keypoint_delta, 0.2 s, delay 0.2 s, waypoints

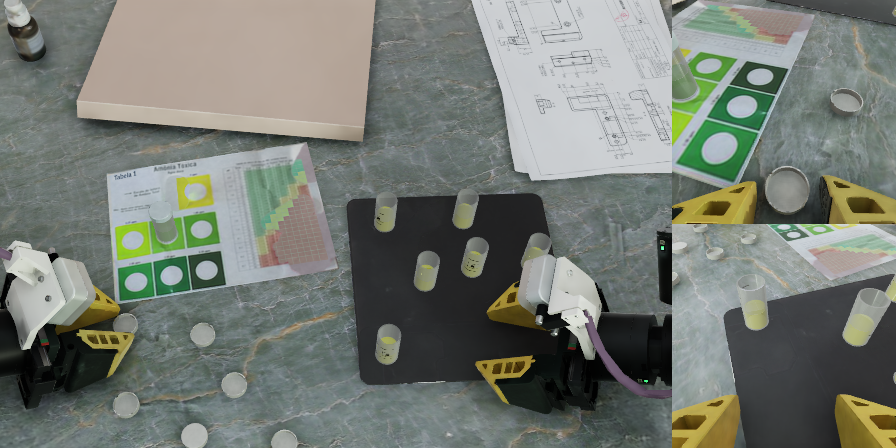R 147 678 325, -86 44 26, 28 -2 96, 48. L -196 698 349, 80 44 41, 46 -1 -89, 30. Camera 711, 1 83 55, 100 -1 0

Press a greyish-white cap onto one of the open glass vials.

R455489499502500496498504488 L500501500486500528514499475
